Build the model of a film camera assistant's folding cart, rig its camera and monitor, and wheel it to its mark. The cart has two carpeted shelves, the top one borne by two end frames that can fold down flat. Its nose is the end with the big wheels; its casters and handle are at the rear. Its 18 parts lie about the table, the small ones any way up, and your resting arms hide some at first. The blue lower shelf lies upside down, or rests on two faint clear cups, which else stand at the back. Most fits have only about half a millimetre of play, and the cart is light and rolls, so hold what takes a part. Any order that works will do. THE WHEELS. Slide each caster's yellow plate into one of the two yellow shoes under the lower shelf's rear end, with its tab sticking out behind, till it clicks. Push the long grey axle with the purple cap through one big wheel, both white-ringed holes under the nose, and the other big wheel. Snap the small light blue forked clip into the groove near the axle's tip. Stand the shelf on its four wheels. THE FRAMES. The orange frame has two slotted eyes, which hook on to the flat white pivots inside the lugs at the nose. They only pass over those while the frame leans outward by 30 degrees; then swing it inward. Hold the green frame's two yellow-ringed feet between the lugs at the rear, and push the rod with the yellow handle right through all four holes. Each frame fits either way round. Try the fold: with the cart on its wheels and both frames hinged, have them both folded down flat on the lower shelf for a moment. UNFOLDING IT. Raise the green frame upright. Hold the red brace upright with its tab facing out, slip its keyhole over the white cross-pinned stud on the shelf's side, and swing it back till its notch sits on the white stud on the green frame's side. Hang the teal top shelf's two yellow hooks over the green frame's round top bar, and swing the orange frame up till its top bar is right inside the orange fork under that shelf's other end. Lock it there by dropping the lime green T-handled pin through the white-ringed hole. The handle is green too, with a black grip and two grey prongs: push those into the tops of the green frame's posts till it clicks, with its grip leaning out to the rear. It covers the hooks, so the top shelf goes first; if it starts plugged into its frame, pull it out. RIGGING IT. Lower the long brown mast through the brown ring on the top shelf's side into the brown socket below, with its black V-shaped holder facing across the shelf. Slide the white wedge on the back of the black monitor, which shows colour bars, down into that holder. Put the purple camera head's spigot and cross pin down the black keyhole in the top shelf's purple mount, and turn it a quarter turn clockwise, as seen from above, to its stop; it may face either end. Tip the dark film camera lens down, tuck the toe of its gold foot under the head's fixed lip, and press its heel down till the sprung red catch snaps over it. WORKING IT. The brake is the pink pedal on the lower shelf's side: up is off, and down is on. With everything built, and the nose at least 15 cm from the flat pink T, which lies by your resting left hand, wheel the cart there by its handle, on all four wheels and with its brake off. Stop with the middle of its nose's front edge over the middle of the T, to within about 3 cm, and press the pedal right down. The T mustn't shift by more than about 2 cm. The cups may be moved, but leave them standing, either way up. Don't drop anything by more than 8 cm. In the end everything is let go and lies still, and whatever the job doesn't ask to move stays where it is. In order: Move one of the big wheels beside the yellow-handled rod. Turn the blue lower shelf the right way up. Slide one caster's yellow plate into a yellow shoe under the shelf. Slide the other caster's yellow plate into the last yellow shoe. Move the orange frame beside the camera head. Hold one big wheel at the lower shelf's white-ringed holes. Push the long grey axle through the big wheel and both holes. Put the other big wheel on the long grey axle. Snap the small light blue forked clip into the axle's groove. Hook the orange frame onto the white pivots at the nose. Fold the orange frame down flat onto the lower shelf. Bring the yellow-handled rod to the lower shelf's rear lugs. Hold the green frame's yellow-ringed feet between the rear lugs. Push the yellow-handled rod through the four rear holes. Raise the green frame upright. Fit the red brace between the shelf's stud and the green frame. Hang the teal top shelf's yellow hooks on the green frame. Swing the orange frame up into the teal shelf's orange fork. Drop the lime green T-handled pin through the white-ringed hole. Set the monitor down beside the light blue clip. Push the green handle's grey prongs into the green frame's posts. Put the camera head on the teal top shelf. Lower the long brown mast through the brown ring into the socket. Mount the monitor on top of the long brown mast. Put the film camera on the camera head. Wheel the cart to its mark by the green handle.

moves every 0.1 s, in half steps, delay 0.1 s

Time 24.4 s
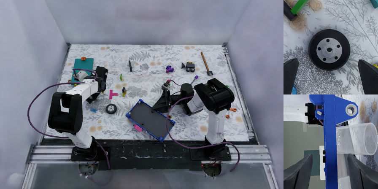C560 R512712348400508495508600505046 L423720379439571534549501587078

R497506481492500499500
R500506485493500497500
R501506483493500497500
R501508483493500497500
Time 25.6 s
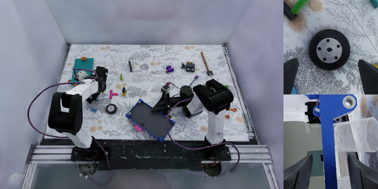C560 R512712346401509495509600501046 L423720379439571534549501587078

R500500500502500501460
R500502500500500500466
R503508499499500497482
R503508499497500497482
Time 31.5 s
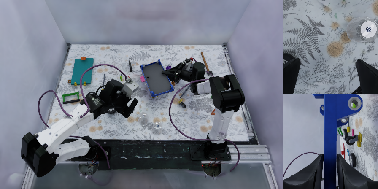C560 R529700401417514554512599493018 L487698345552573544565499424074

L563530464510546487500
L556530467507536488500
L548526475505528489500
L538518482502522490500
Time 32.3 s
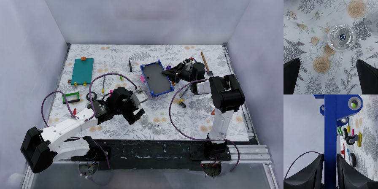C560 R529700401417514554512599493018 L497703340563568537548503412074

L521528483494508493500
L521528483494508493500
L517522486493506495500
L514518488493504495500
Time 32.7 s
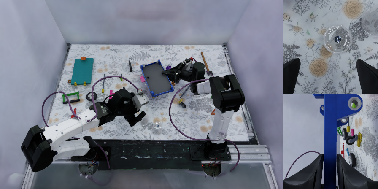C560 R529700401417514554512599493018 L498706339564568536546504411074

L511516490493504495500
L509514489493502495500
L509514489493502495500
L507516488493502497500
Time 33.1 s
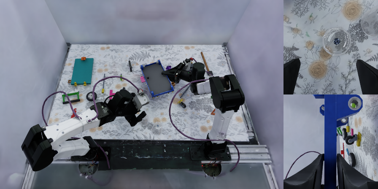C560 R529700401417514554512599492018 L499706339565567536546503411074

L505514489493502497500
L506508492494504498500
L505502493
L504498495
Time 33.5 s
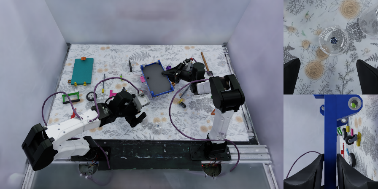C560 R529700401417514554512599492018 L499708338565568534545501411074

hold
hold
hold
hold
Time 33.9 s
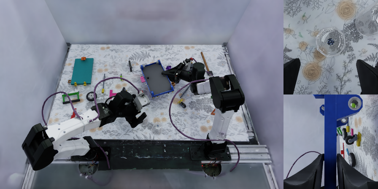C560 R529700401417514554512599492018 L500708337566568532544500410074

hold
L509514504
L518528508
L518528508
L520530509
L521518511
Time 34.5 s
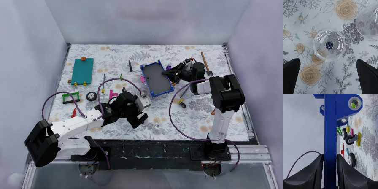C560 R529700401417514554512599492018 L502712337565569531543499410074

L523518512506496496500
L521518511505496498500
L515512511505496498500
L513508514505496498500
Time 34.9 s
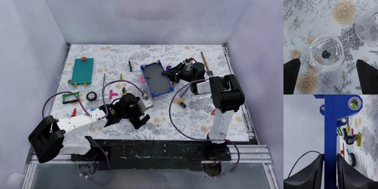C560 R529700401417514554512599492018 L505715338566569531543499410074

L510508513505496498500
L510514513
L509516510
L509512510
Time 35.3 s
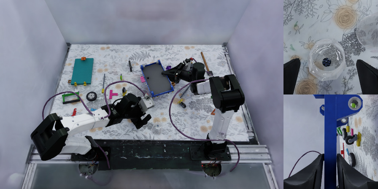C560 R529700401417514554512599492018 L506717339567568531543499410074

L506506507
L503502508
L502500505
L500502504
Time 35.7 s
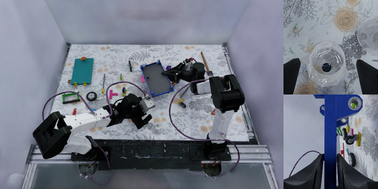C560 R529700401417514554512599492018 L507718339567567532543499410074

L498504504
L498504504
L498504504
L498502504
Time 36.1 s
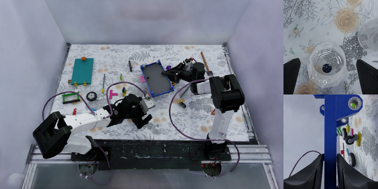C560 R529700401417514554512599492018 L507718340566567533544500410074

hold
hold
hold
L500500500498500499465
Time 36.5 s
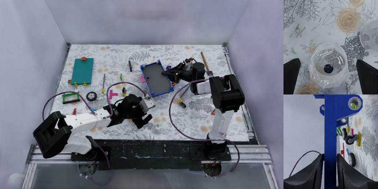C560 R529700401417514554512599492018 L507718340566567533544501410074

L500500500498500499465
L500500500498500499474
L500500500500500500489
L500500500500500500489
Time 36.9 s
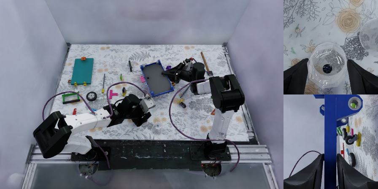C560 R529700401417514554512599492018 L507718340566567533545500411050

L501500498500500500489
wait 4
L497488492
L495474482
L486476457
L482476442
L480484446
L476498455
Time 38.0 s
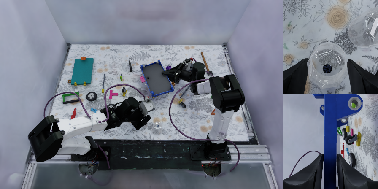C560 R529700401417514554512599492018 L506714332569565532542500409050

L476506466498494506490
L477508468498494506490
L480504472498496504490
L484500478
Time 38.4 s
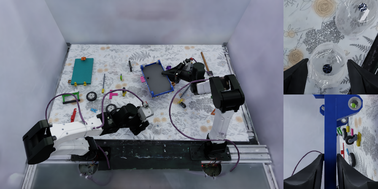C560 R529700401417514554512599492018 L504715327567567532543500410050

L487500486
L489506491
L490512493
L491514496
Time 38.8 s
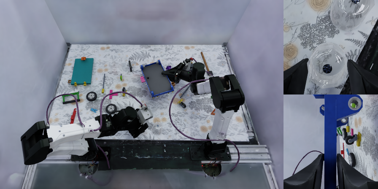C560 R529700401417514554512599492018 L503717324566568532544499410050

L496508498
hold
hold
hold
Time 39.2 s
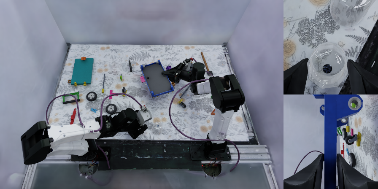C560 R529700401417514554512599492018 L502718324566568532544499410050

hold
L499498502503498499520
L499498502501498498520
L499498502500500500517
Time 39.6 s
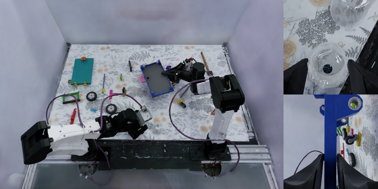C560 R529700401417514554512599492018 L502718324566568533544500410068

hold
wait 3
L497486497
L492474494
L482460490
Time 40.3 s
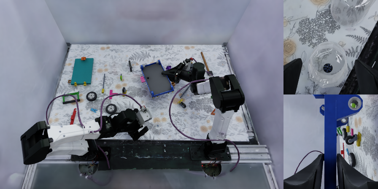C560 R529700401417514554512599492018 L502718324566568533544500410069

L479446489
L475442487
L470446485
L472470488497500507500
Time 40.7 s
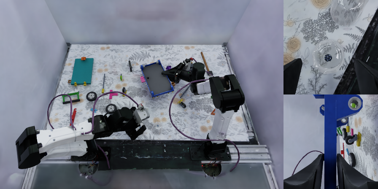C560 R529700401417514554512599492018 L500708323569565534544500410069

L478490490496500509500
L485504494496500509500
L491506496497500507500
L494500498
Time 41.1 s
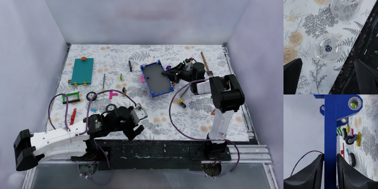C560 R529700401417514554512599492018 L497707322567566533544500410069

hold
hold
L502496501
hold
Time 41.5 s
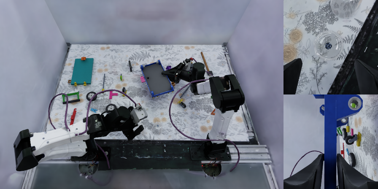C560 R529700401417514554512599492018 L497707321566567533544500410069

hold
hold
hold
hold
R498496499506500496490 L490496513500496500471
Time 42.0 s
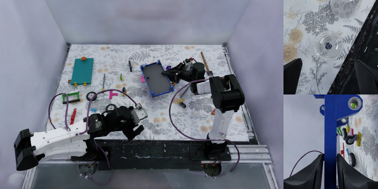C560 R529700401417514554512599492018 L497707321566568533544500410069

R498494499511498494490 L480492526499492502471
R496488498521498487490 L461488549498486504478
R497482497527498483490 L451484562498484504500
R497482497528498481490 L452488555498486504500
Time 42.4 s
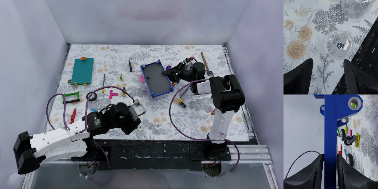C560 R529699401418514555516599499018 L493705329562569538553500415040

R497482497530496480490 L451490553498488506500
R494490498529496478490 L449490552495490507500
R493492497527496477490 L447490558495490507500
R493490497530496476490 L446490559495488507500
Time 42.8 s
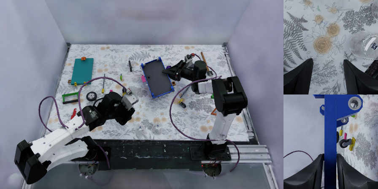C560 R530696401418513556524596513018 L484703340555570545563500423039

R488484497533496475490 L449492557493490506500
R486482496533494475490 L450492555493490506500
R486480496533494475490 L449490558493490506500
R486478496533494475490 L449490558494490504500
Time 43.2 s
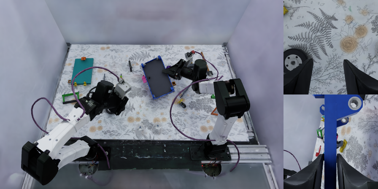C560 R529694400419513557534590527018 L475701351548573549572500430039

R487476499534496476490 L451490557494490504500
R485470500537496475490 L450490559494488504500
R484464502537494475490 L450488559494488504500
R486466503534494476490 L456490551496490505500
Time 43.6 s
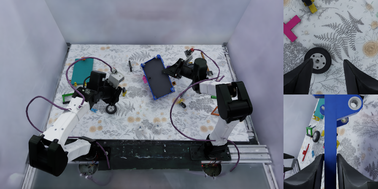C560 R528691398419514557543581540018 L466698363540575552579500439039

R486456503538494473490 L463492541497492503500
R483446504543494471490 L469496532495494502500
R482440501548494469490 L479500517
R480436500552494466490 L490502509
